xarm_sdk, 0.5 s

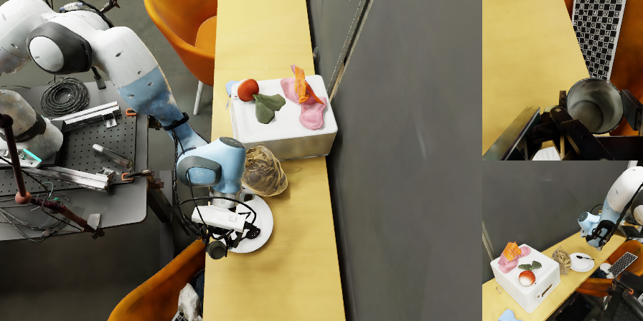R 575 -384 181, -19 -63 -75, -96 29 -1, 57. Camera 638 -597 1190, 2 45 -89, 100 -6 0
arm.set_servo_cartesian([574.6, -384.1, 181.0, -179.6, -41.2, -107.1])
arm.set_gripper_position(542)

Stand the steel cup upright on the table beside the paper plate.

arm.set_servo_cartesian([653.9, -421.4, 83.9, -180.2, -41.9, -94.0])
arm.set_gripper_position(156)
